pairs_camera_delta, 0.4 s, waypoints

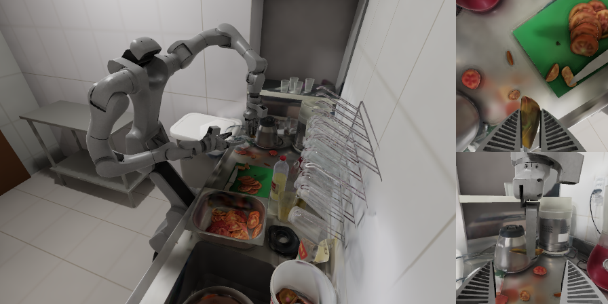R 51 -82 1272, 75 -22 62, 64 43 -63, 102. L 142 -108 1342, 0 82 58, -80 34 -49, 28. Camera 878, 0 -83 -56

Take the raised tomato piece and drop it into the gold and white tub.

R: position x=+1 y=+0 z=+0 rotation rx=+0.0 ry=-0.1 rz=+0.1 grip=+1 | L: position x=+2 y=-7 z=-12 rotation rx=-0.7 ry=-0.1 rz=-1.1 grip=-1
